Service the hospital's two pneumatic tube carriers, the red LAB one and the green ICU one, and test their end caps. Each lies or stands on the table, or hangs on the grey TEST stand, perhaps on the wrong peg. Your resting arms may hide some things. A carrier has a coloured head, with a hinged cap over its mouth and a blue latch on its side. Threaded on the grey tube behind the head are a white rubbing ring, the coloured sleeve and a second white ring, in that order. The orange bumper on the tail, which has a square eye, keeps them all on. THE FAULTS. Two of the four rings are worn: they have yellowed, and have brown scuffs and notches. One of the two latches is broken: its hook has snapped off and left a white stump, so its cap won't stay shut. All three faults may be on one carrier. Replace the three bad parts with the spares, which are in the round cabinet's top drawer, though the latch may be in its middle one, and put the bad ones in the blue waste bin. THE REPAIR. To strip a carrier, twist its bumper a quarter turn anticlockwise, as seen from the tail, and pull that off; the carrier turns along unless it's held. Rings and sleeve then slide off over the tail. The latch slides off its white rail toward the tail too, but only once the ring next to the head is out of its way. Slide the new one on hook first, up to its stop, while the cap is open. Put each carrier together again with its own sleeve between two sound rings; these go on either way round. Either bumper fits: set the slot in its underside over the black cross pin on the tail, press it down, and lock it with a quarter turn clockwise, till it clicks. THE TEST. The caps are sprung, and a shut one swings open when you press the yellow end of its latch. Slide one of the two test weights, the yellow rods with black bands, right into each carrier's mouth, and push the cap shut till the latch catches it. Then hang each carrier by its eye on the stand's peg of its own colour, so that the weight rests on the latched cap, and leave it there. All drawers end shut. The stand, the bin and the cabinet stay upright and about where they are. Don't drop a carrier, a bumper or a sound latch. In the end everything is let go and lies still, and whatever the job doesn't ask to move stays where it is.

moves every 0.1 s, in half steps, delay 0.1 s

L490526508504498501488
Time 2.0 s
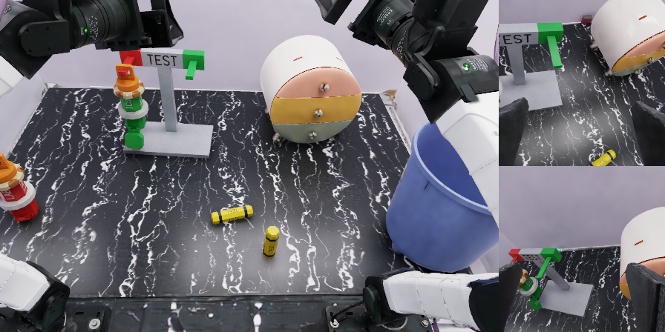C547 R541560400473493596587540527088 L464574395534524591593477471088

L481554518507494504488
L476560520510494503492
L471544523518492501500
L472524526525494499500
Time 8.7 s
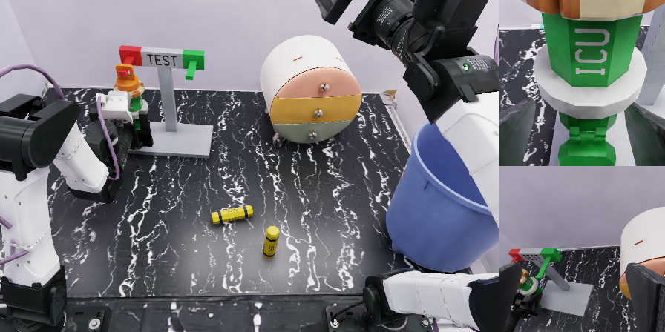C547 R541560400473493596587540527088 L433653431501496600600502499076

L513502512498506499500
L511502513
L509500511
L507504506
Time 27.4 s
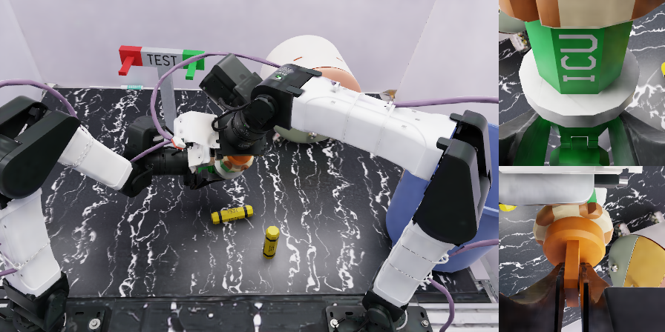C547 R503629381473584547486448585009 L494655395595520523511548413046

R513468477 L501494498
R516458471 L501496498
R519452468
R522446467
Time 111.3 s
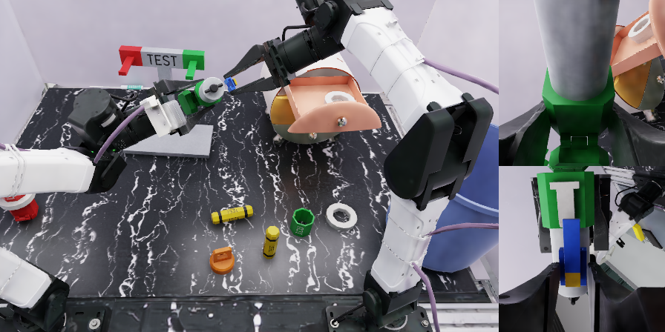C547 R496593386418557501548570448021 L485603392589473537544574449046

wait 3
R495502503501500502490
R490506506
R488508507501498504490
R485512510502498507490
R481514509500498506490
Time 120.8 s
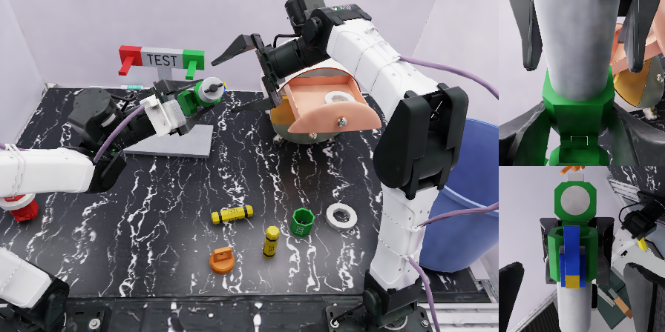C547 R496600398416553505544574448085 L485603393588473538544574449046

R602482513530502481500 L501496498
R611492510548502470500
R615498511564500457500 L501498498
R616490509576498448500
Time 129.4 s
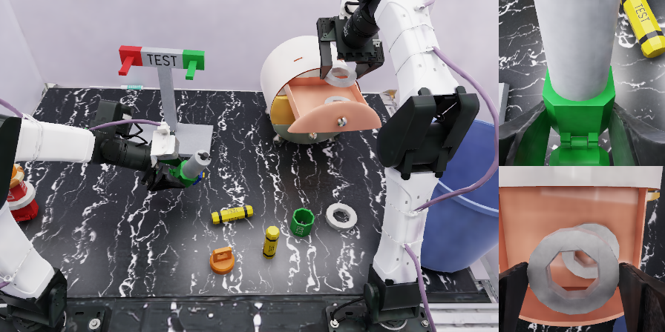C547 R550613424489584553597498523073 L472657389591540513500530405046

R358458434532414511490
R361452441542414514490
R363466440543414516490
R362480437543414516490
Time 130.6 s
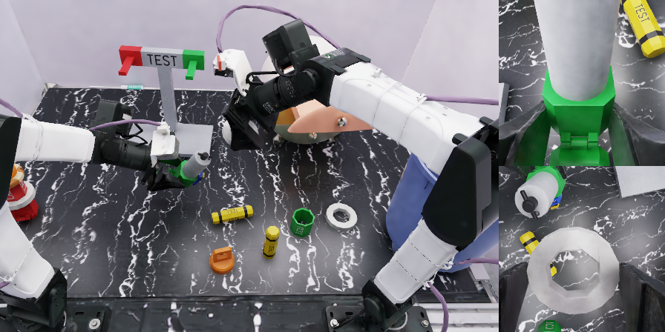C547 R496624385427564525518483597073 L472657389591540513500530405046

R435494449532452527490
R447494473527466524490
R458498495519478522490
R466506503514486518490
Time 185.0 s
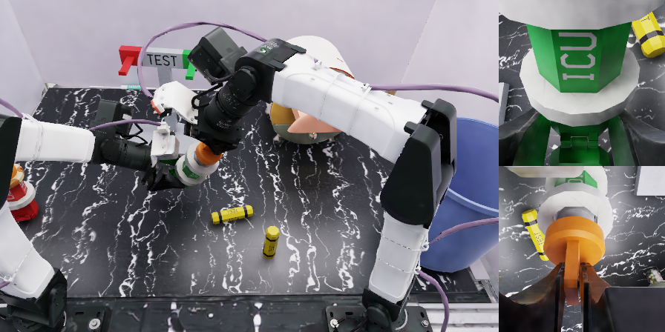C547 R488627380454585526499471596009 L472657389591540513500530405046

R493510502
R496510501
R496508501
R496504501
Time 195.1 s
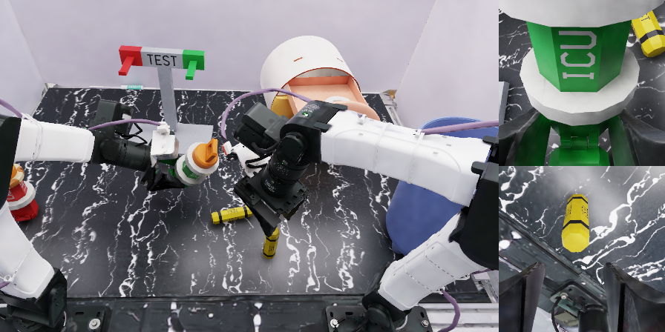C547 R519648351483597517567499574049 L472657389590541513500530405046

hold
R496518505499498502500
R493532509499494502500
R493536511499494502500
R492534508499494502500
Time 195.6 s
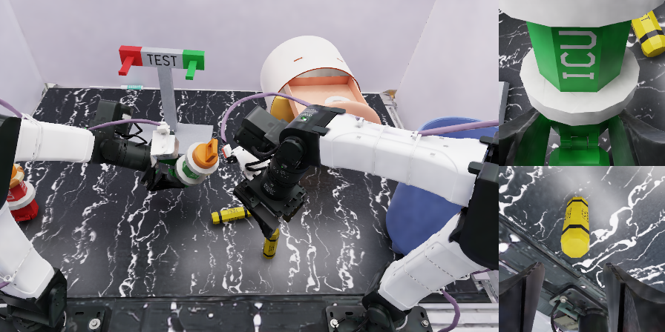C547 R519651351483597517566499575049 L472657389590541513500530405046

R490530508
R492532506
R495528505
R495526505
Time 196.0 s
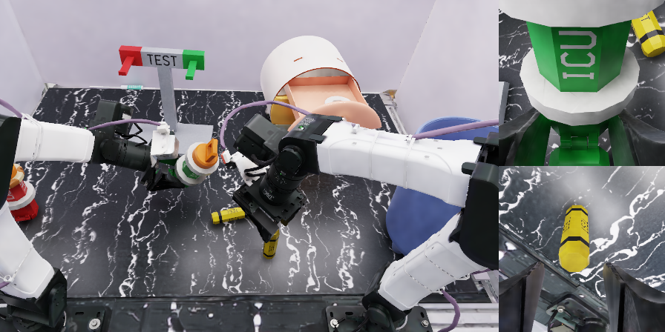C547 R519654352481597518565499576049 L472657389590541513500530405046

R495526503
R497528503
R498530501
R498524501
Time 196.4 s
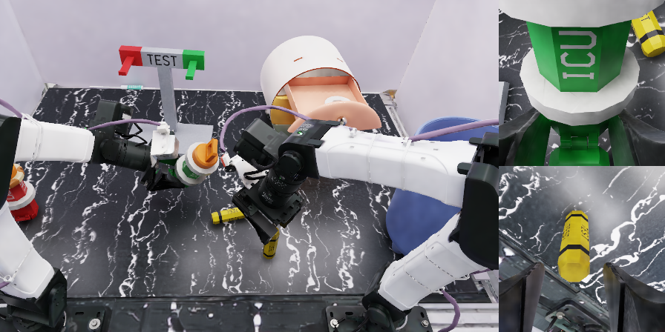C547 R518657352481596518565499576049 L472657389590541513500530405046

R498518501
R497512503
R499512502
R500512500495498496500
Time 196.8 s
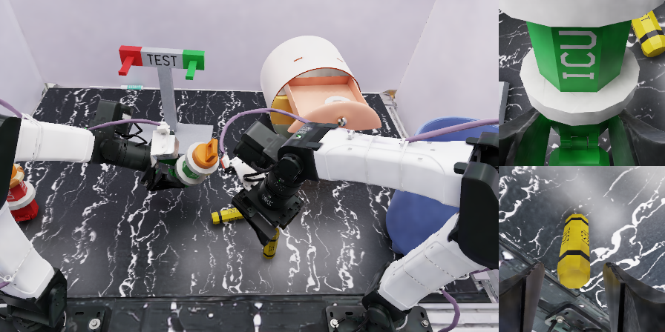C547 R518657352480596518565499576049 L472657389590541513500530405046

R500512500495498496500
R500510500
R500504500
hold
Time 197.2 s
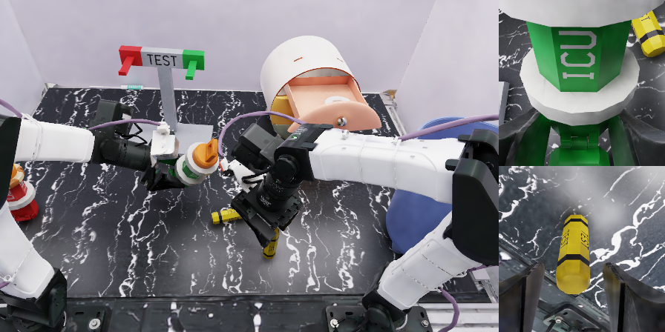C547 R518659352482597517565499576049 L472657389590541513500530405046

hold
hold
R499498502500500500460
R499498502500500500460
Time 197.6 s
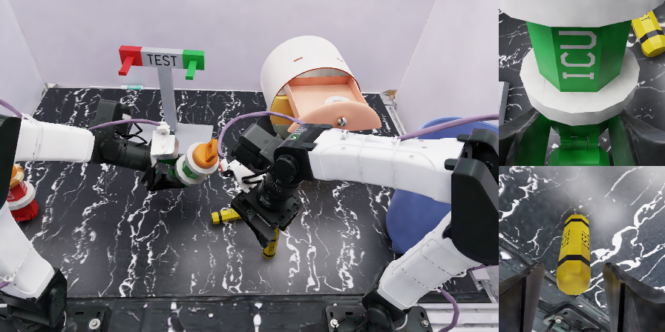C547 R518659352482597516564499576039 L472657389590541513500530405046

R499498502502500501462
R499498502500500500475
R499498502502500501475
R499498502500500500475
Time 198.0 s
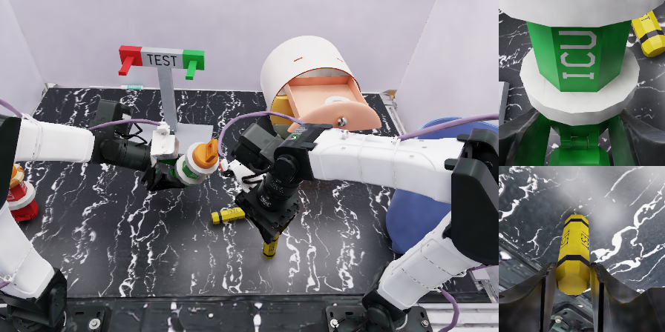C547 R518659352482597516564499577026 L472657389590541513500530405046

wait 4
L499502487478492498490
L500504477457484499490
L499504465432476498490
L500504454416470498490
L500504446407466499490
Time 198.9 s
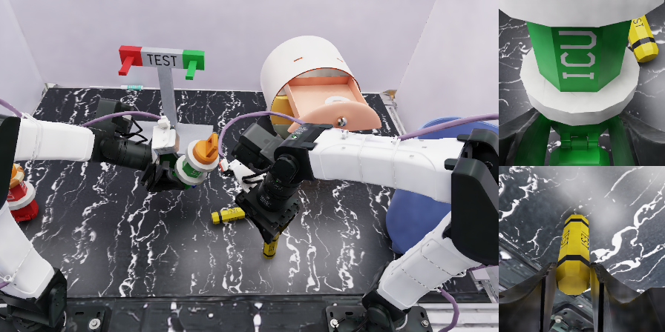C547 R518659352482597516564499577026 L472657387590542512508510401046

L500504440401464500490
L500500438398462501490
L502494438398462503490
L502488438397460505490
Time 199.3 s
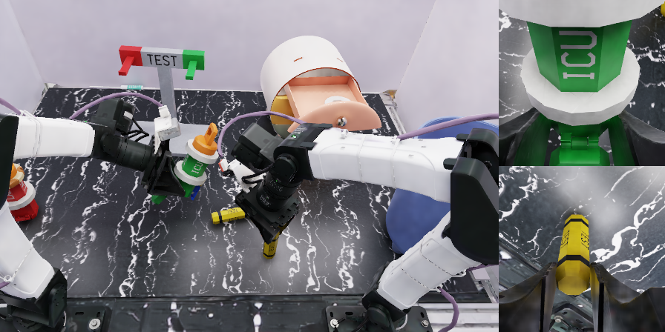C547 R518659352482597516564499577026 L472657380589545508524468408046

L504484439398460507490
L504482441398458509490
L503478443400458510490
L502476447399456512490
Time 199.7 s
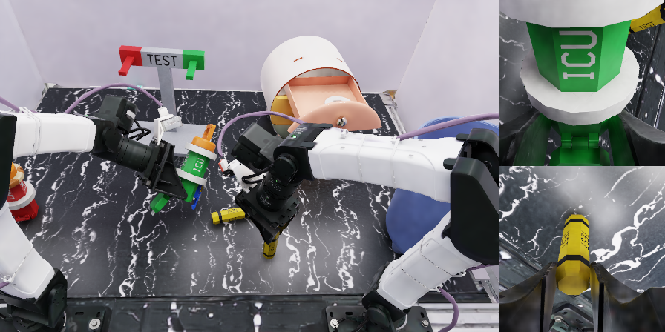C547 R518659352482597516564499577026 L473654374588548502538433436046

L502474449401456512490
L505470452401456514490
L504468454402454517490
L505466458402454517490
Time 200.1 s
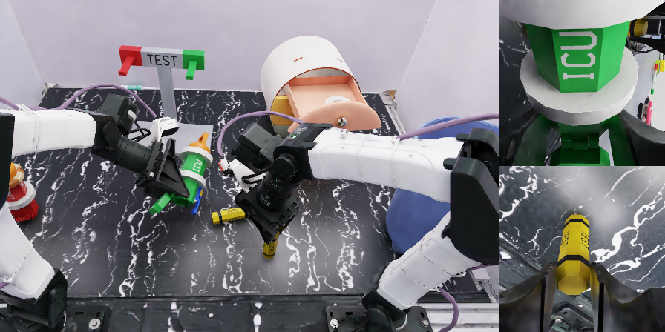C547 R518659352482597516564499577026 L474650368586551497549416479046

L505466460403454519490
R500466500 L506466462403454521490
R500432500 L506468464403454521490
R488398505503506511490 L505468466402454523490
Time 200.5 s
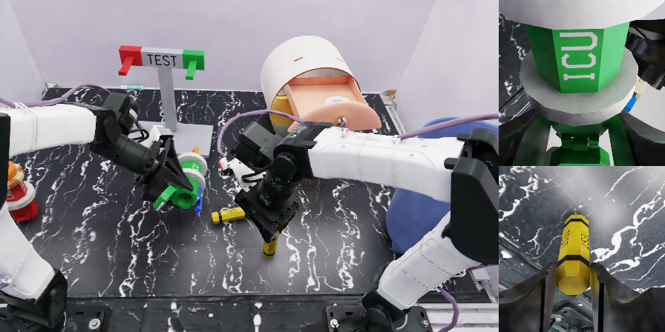C547 R517655353481597516564499577026 L476645365584554492554420525046

R482386505504512522490 L503470468404452524490
R479380507505522536490 L504472472404452525490
R475370510505532549490 L504474472403452527490
R469362514505538557490 L502476476403452529490
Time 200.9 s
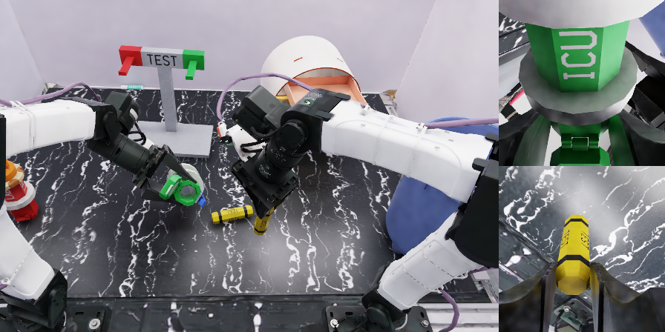C547 R513638357469592523569505572026 L477640363582556487549442565046

R462358519503542563490 L501480475405452530490
R456376515498538562490 L498484477411456530490
R451392513494534561490 L496488476419460530490
R448418509494524552490 L496492478433468525490
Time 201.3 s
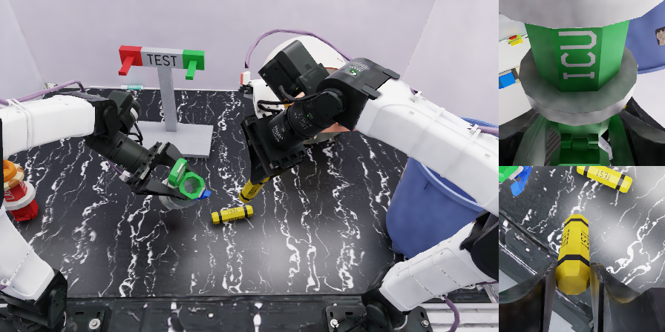C547 R509620360452582532578522559026 L478636363580558482537475589046

R444430507495518548490 L496496478444474522490
R455446506500512539490 L494500478460484518490
R465454505502508532490 L494502478471490515490
R474458505506504524490 L493502479480494513490
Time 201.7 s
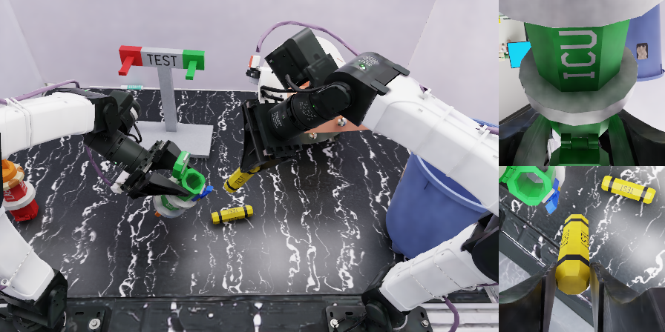C547 R504616361445577532579534552026 L478635363579558480530493595046

R480464505507502521490 L493504479485496510490
R482466503507502519490 L494504478487498511490
R482466503507502519490 L494504478487498509490
R484470504506502516490 L493504479487498509490
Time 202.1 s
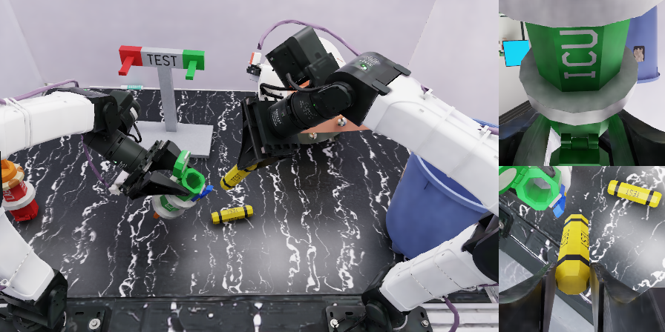C547 R503615361442575534578537551026 L478635362578559479529496596046

R487480503505500512490 L494506486490500506490
R491492504 L496508491493500504490
R495500503 L497508495
R500504500 L499506498
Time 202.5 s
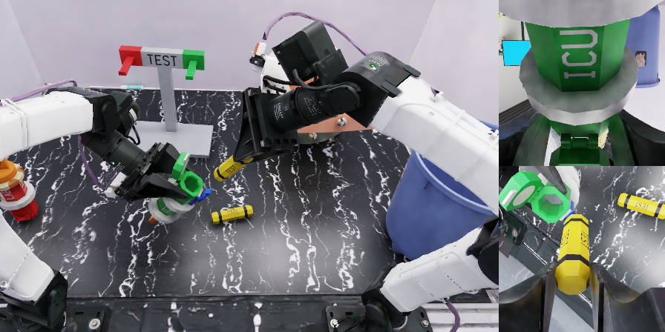C547 R502611361438570536575540552026 L477635360576560477528500596046

R502506501 L501506498
R502508499 L500504500
R502508499 L500504500
R502506499 L500504500
R502506499 L500504500
R502506499 L500504500
R502506499 L500504500
R502506499 L500504500
R502506499 L500504500
R502506499 L500504500
R481504493499500496490 L500504500
R464502488 L500504500
R459500489500502494490
R455494490
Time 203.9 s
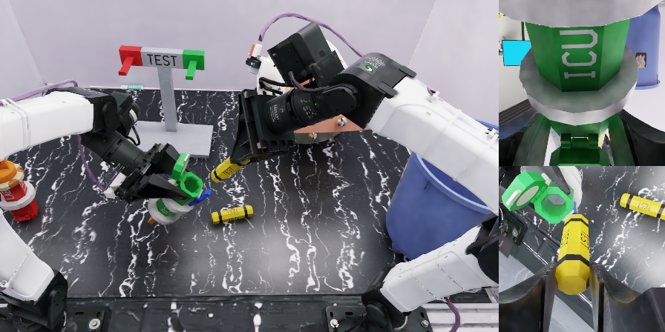C547 R498613359439572533575539553026 L477636360576560477528501596046

R463484498501504498490
R469480500
R477484500500504500490
R483492502
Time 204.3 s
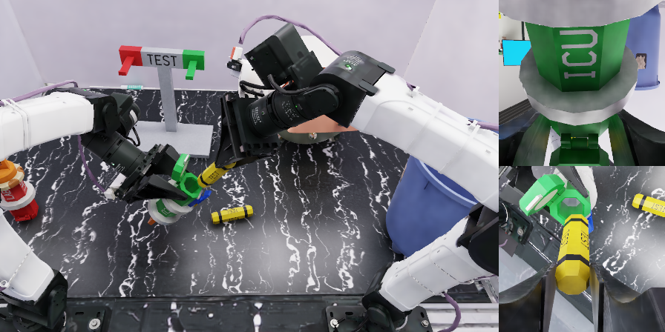C547 R493612358439572533575539553026 L477636360576560477528501596046

R485498502
R484500504
R482502503
R480504505
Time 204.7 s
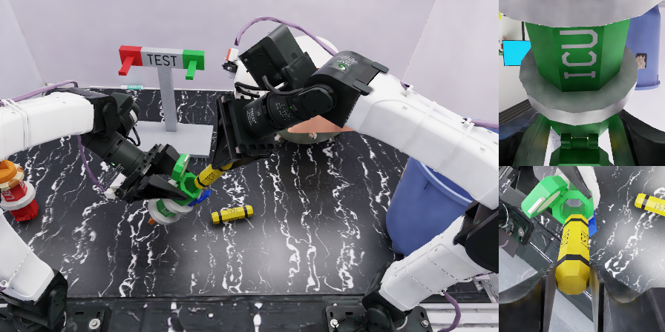C547 R493613358440573533576539553026 L477636360576560477528501596046

R481504507
R483502508
R486502506
R488502507
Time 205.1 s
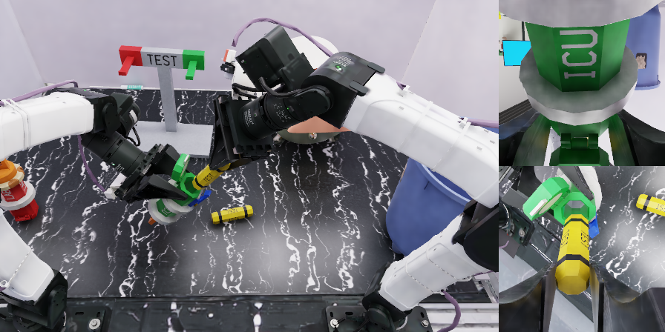C547 R492613358440573533576539553026 L477636360576560477528501596046

R488504505
R488504505
R490502506
R493502504
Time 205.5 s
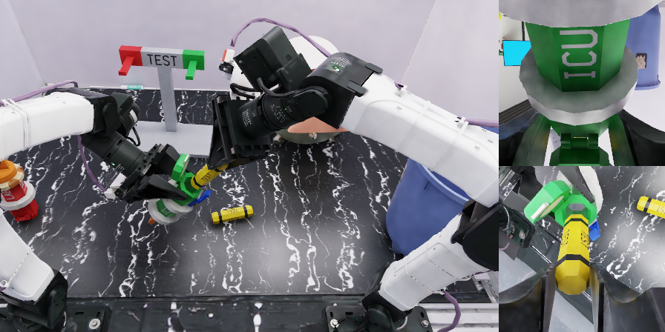C547 R491614358440573533576539552026 L477636360576560477528501596046

R497500503
hold
hold
hold
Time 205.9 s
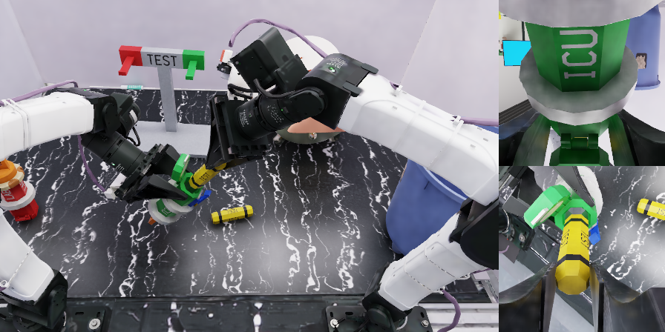C547 R490614359440573534576539552026 L477636360576560477528501596046

hold
R501500498499498502490
R500502500499498504490
R498504501
R498510501
R496512501
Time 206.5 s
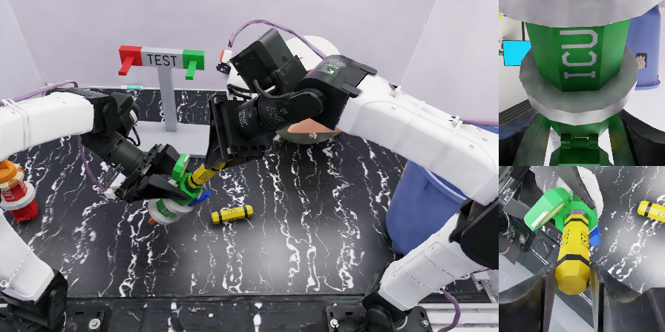C547 R490615359440572534576539552026 L477636360576560477528501596046

R494514500
R489518501
R486524505
R480532505
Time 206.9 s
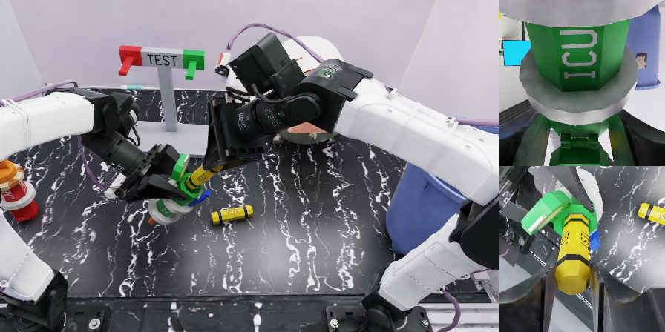C547 R489616360439571535576539552026 L477636360576560477528501596046

R476540506
R476532506
R478530506
R482524505
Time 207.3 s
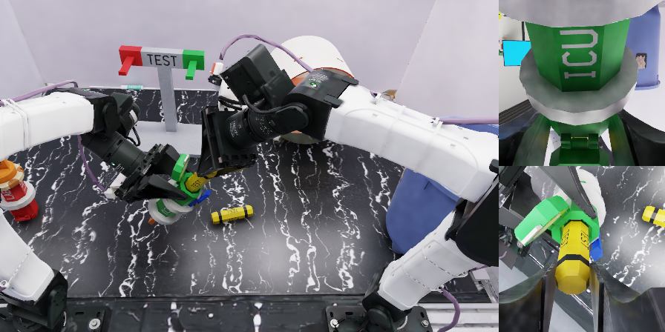C547 R486621360439572533575540552026 L477636360576560477528501596046

R484524506
R484524506
R486522506
R486522506
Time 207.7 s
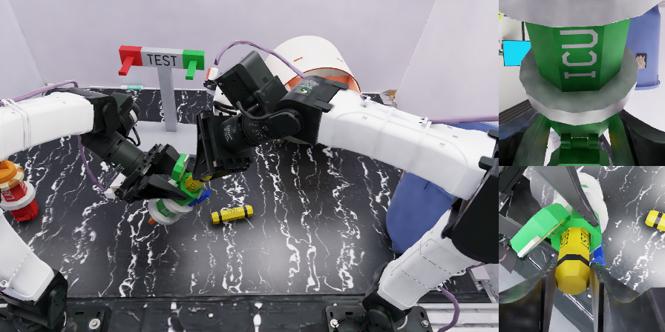C547 R484624361439572533575540552026 L477636360576560477528501596046

R486520505
R486520505
R489516503
R493512504
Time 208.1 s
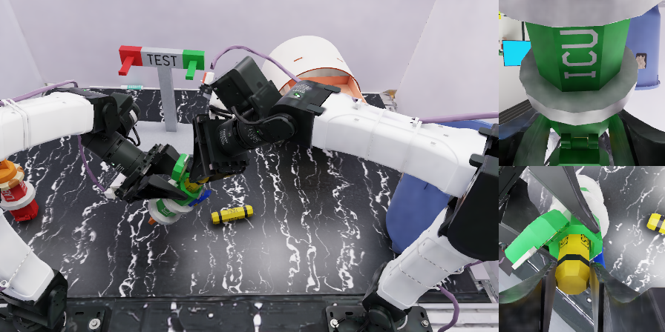C547 R482626361439572533575540552026 L477636360576560477528501596046

R495508503
R497506503
R497506503
R497506503
R497504503
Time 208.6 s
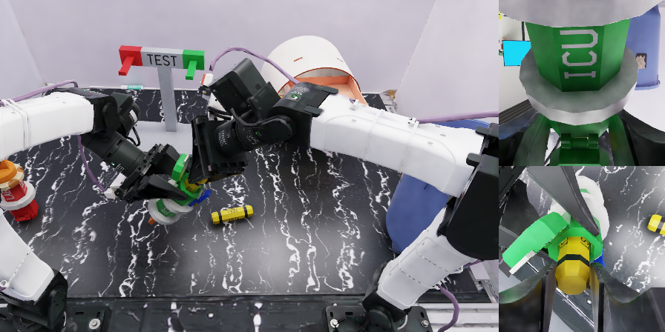C547 R482627361439572533575540552026 L477636360576560477528501596046

R498504501
hold
hold
hold
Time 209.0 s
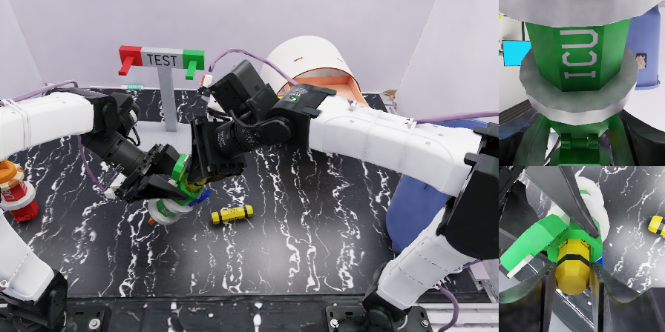C547 R481627361439572533575540552026 L477636360576560477528501596046

hold
R500498500501500502517
R500498500501500502517
R500498500502500501516
R505502497
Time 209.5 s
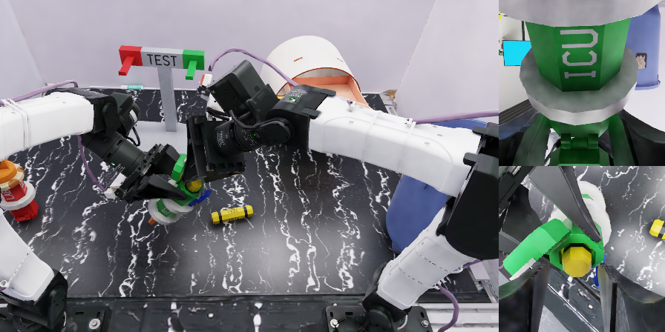C547 R481627362438571534575541552041 L477636360576561477528501596046

R505500497
R505500497
R505500497
R521480491
R535458487
R546440484496500499500
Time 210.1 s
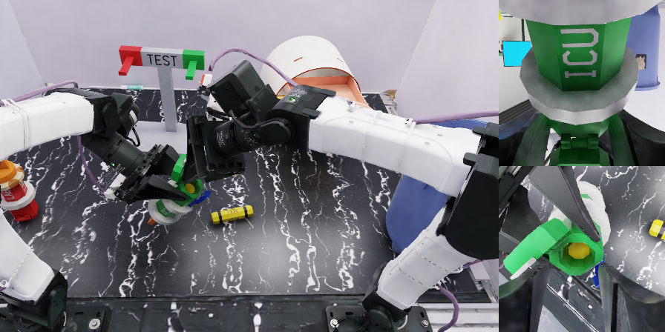C547 R481627361438571534575541552041 L477636360576561477528501596046

R550424483494502500500
R530426488476516504500
R515444492459528505500
R499462496443542505500
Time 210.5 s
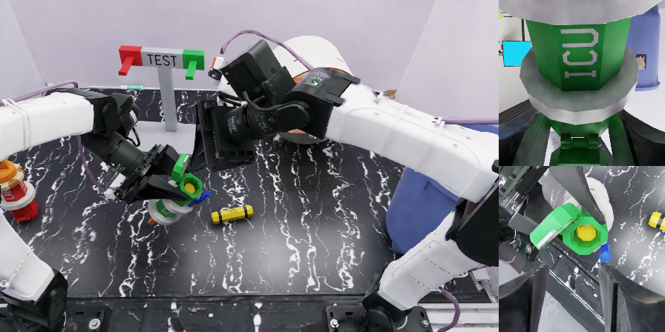C547 R484614360436569535575546547041 L477636360576561477528501596046

R490484499431550502500
R487498503426554498500
R489500503424556498500
R495502503430548497500
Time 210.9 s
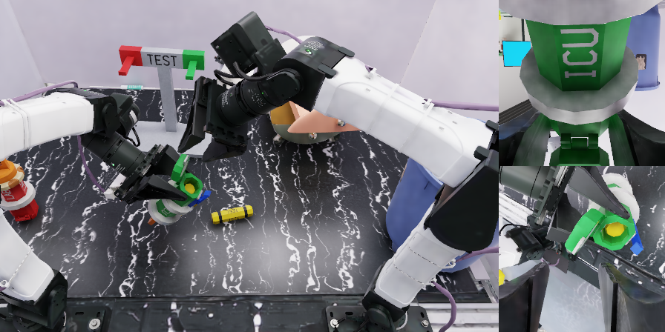C547 R480610362440575529580558515041 L477636360576561477528501596046

R500504500434542498500
R505508497445530497500
R506510493453522497500
R507508491466514495500
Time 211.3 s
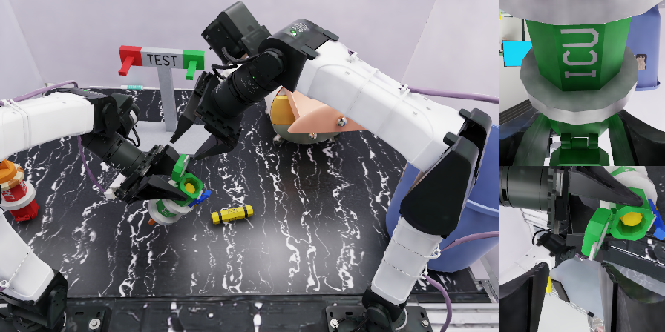C547 R478610363443580520579560487041 L477636360576561477528501596046

R508506492476508496500
R510504492485504496500
R512504495489504495500
R513504497489502495500
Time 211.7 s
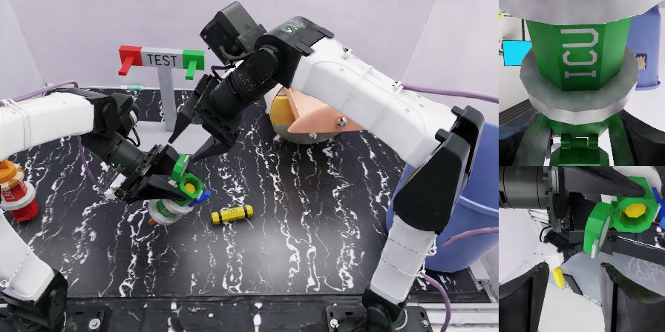C547 R477610363443581517579559482041 L477636360576560477528501596046

R513504497489502495500
R511504499491502495500
R507506498495502496500
R503504497
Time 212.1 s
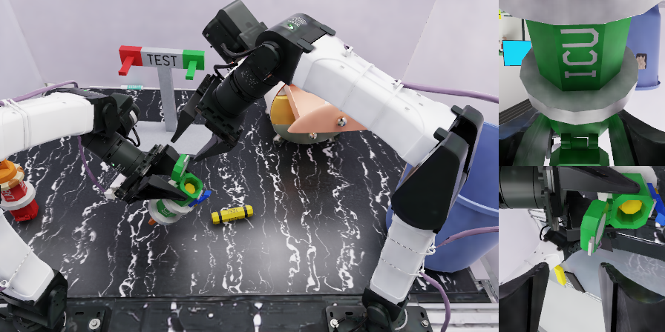C547 R479610363445582514579557478041 L477636360576560477528501596046

hold
hold
hold
hold
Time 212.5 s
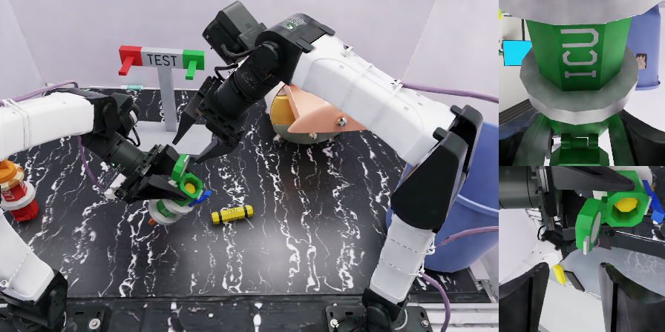C547 R479610362446583514580556478041 L477636360576560477528501596046

R475496508500500500460
R454492516500500500460
R448512517501500498473
R458542509
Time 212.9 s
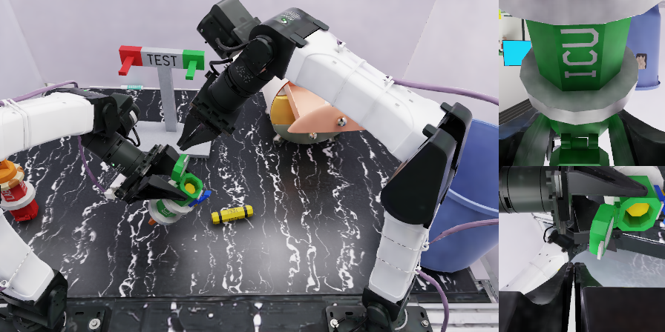C547 R474609366445582514579557477000 L477636360576560477528501596046

R480554497
R488552499
R511540497
R532520490505500504500
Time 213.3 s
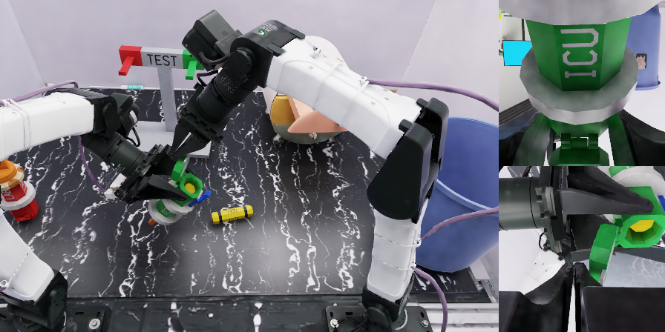C547 R472618365448585510582552475000 L477636360576560477528501596046

R547508486509500507500
R559502483510500509500
R555516488511500507500
R543528493509498505500
